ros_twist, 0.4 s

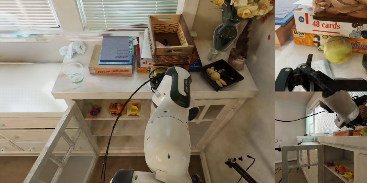R 692 -294 441, 93 1 -37, 0 -100 -1, 87. Camera 96 -23 1143, 59 -14 -79, -23 -97 0

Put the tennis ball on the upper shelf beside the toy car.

twist: {linear: {x: 0.042, y: -0.002, z: -0.018}, angular: {x: -0.02, y: 0.01, z: 0.00}}
gripper: {position: 0.087}
